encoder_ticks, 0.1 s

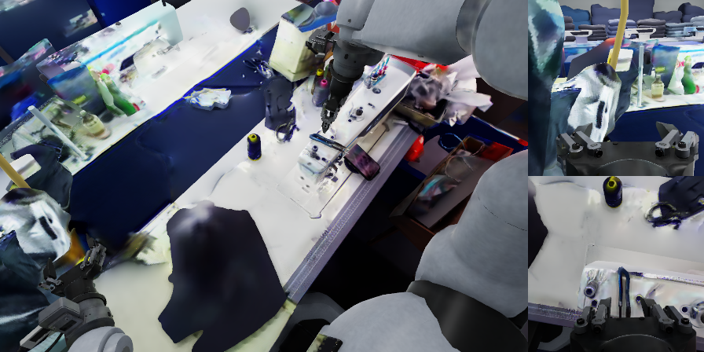R joints -82 -82 -4 97 120 -35 -57, 369 -450 296, 0 0 -100, 18 -98 0, 43. L joints 39 -47 -4 -111 -59 33 -32, 654 204 224, 94 -15 -30, -15 -99 0, 90. Camera 204 14 852, 31 -36 -88, -76 -65 0
1113,1116,1998,3157,3409,1649,1400,43,2491,1516,2001,786,1375,2422,1684,90

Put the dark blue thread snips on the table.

1103,1115,2001,3167,3433,1652,1427,42,2491,1516,2001,786,1375,2422,1684,90
